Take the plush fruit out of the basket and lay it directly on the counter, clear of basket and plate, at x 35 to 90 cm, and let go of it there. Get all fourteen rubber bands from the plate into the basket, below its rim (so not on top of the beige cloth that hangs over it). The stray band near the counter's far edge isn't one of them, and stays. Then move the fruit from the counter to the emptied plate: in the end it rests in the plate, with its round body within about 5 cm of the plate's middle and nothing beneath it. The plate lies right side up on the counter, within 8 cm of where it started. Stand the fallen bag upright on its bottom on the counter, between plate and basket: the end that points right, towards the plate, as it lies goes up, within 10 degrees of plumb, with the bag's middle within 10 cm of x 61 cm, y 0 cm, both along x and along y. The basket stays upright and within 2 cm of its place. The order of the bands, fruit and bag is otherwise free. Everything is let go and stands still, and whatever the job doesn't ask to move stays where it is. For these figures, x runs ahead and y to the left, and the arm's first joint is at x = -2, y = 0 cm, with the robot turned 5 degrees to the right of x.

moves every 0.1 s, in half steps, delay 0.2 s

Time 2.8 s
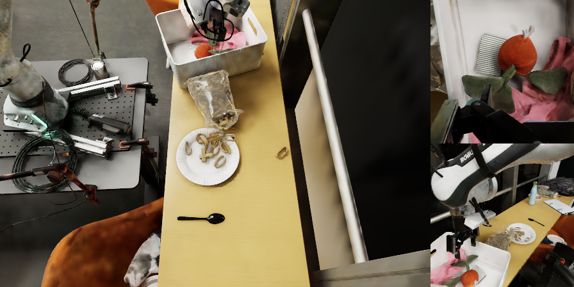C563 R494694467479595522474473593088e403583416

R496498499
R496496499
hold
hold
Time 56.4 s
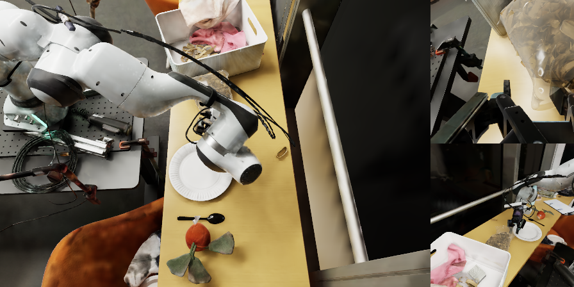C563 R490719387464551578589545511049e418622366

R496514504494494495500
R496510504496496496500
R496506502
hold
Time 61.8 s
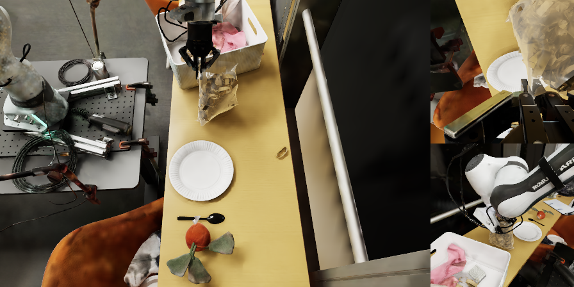C563 R485684405496586450599498489010e387568409

R498514509491502495491
R499510504494502497491
R499504501
hold
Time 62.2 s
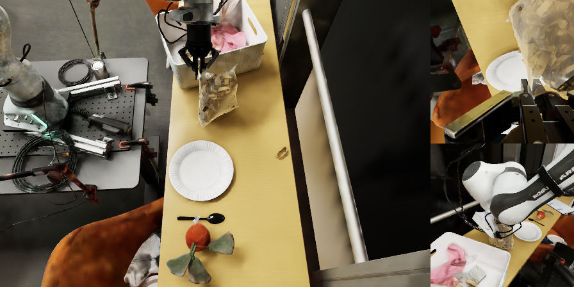C563 R485686406498584446599495489010e388569410

hold
hold
hold
hold
hold
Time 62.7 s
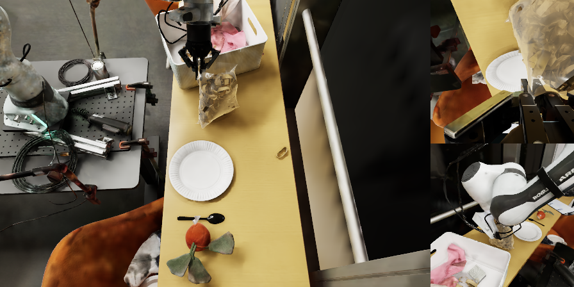C563 R485686406498584446599495488010e388569411

hold
hold
hold
R499498499500500500536
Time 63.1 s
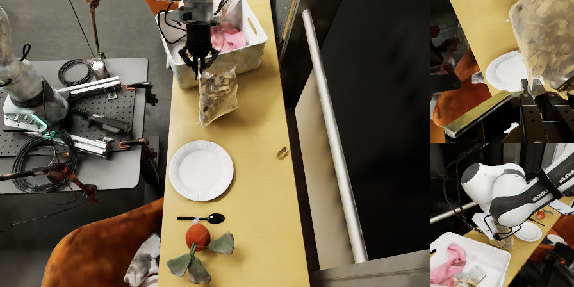C563 R485686406498584445599495488010e388569411

R499500499500500500536
R500500500500500500534
R499500501500500500526
R499500501500500500517
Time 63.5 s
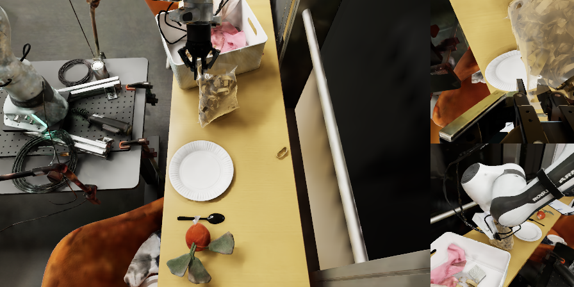C563 R485686406498584445599494488028e388569411

R499500501500500500508
hold
hold
hold
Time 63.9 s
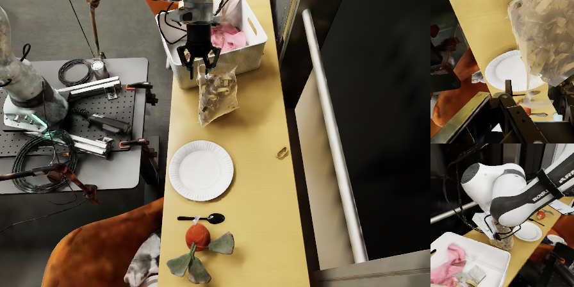C563 R485686406498583445599494488045e387569411

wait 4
R498476517
R499452531
R500424543
R501402550
R500384521
R498372493
R499406483506500505500
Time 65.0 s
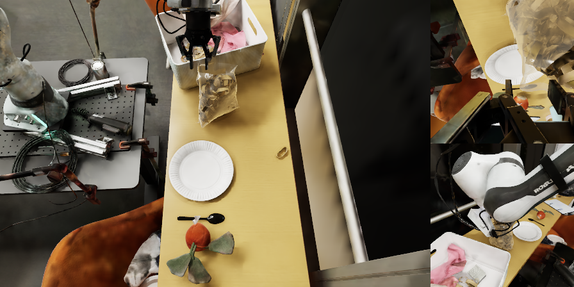C563 R485674411500582443599492488045e384567411

R498444487506500505500
R497480495506498505500
R499502499505498507500
R500506500506498508500
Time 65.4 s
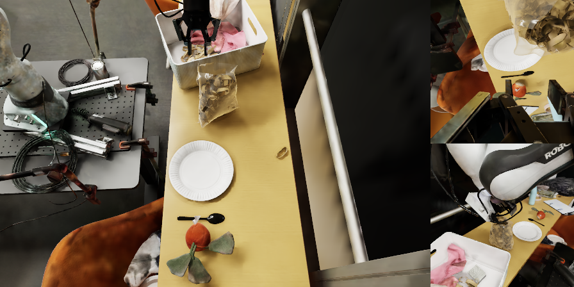C563 R485662409500582443599491488045e379565410

R500506500506498508500
R501506501506500505500
R504504501
R506502503
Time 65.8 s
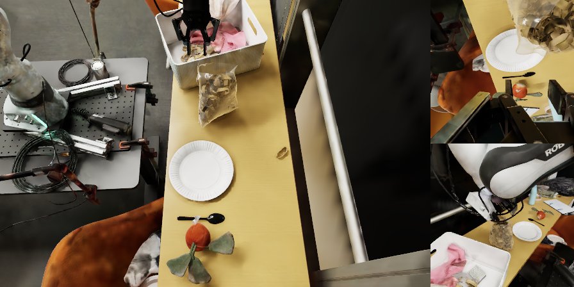C563 R484663409499583444599494488045e379565410

R507500504
R504500504
R503500503
hold
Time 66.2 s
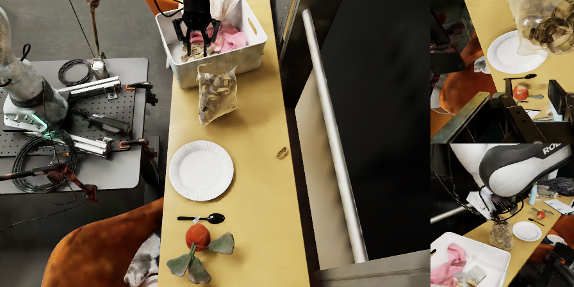C563 R485663409498584445599495488045e379565410

hold
hold
R500500497e500500500
R504504490500498503500e504502498
